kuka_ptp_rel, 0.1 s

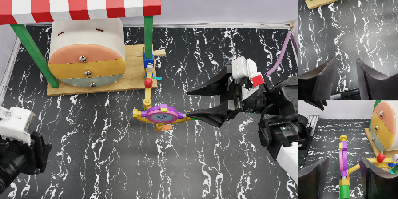R joints 11 70 46 35 -75 10, 261 -85 310, 6 100 3, 100 -6 2, 52. L joints -1 31 55 -59 10 6, 172 277 238, 81 -17 -56, -21 -98 1, 36. Camera -7 10 853, 44 1 -90, 3 -100 0

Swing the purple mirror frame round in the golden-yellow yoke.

R: PTP_REL {A1 -2.32, A2 -5.20, A3 0.10, A4 -11.87, A5 1.96, A6 -5.88}
L: GRIP(35.6)
